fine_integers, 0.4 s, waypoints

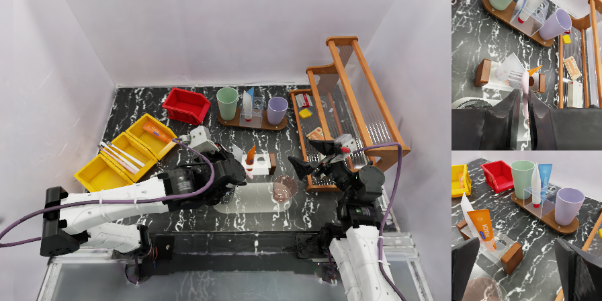R 245 -214 227, 80 60 5, 60 -80 -1, 90. L 216 14 251, 92 -14 -37, 9 -83 55, 5. Camera -123 11 849, 51 2 -86, 0 -100 -2
24534,-21355,22661,-17965,-5929,-18902,8983,21649,1444,25081,22266,5396,14428,539

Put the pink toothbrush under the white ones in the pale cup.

24532,-21348,22653,-17971,-5945,-18914,8997,19423,-7737,25018,19604,3176,15640,0
